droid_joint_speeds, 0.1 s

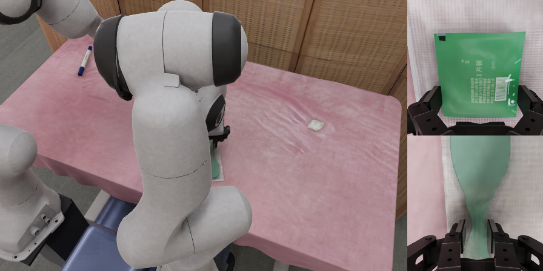R joints 40 13 -22 -153 17 163 112, 399 -147 27, -1 0 -100, -43 90 0, 24. L joints 11 26 -31 -135 31 154 -28, 456 43 18, 0 0 -100, -90 -45 1, 81. Camera -217 -372 943, 56 22 -80, 37 -93 0

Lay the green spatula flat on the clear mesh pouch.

[0.00, 0.00, 0.00, 0.00, 0.00, -0.01, 0.00, 0.83, -0.01, 0.00, 0.01, 0.00, 0.00, 0.01, -0.01, 0.18]
